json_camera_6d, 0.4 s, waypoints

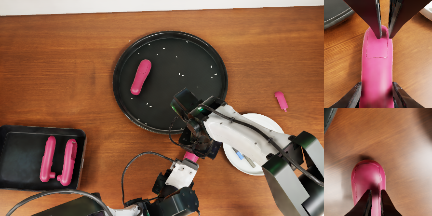R 99 121 899, -2 45 89, 89 41 -19, 10. L 59 180 889, 36 -41 83, 88 43 -17, 31. Camera 925, -3 -37 -93
{"right": {"position": [0.099, 0.121, 0.899], "rotation": [0.456, -0.791, 0.407, 0.890, 0.414, -0.192], "gripper": 0.010}, "left": {"position": [0.059, 0.180, 0.889], "rotation": [0.292, -0.800, -0.525, 0.885, 0.434, -0.169], "gripper": 0.031}}

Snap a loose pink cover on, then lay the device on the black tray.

{"right": {"position": [0.095, 0.103, 0.886], "rotation": [0.459, -0.795, 0.397, 0.887, 0.434, -0.157], "gripper": 0.010}, "left": {"position": [0.063, 0.184, 0.888], "rotation": [0.285, -0.811, -0.512, 0.876, 0.437, -0.204], "gripper": 0.018}}
